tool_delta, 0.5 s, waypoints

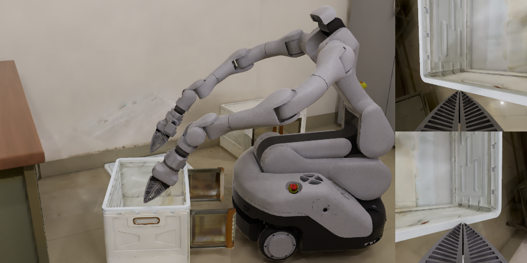R -230 790 1887, -57 82 -8, -82 -57 -4, 0. L -200 792 1400, -57 82 0, 82 57 5, 0. Base. Camera 1133, 0 34 94, 100 0 0

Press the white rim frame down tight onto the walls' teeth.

R500499501 L499500501500500500500 B500500500
